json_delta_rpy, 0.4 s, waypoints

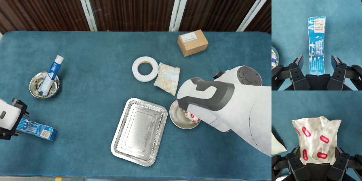R 453 -271 45, 11 10 -99, -68 -72 -15, 71. L 358 413 105, 0 -1 -100, -96 29 0, 62. Camera 198 -21 831, 37 1 -93, 0 -100 -1

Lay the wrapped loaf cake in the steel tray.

{"right": {"position": {"x": -9.0, "y": 5.6, "z": 28.6}, "rotation": {"roll": 1.3, "pitch": 0.7, "yaw": -0.8}}}
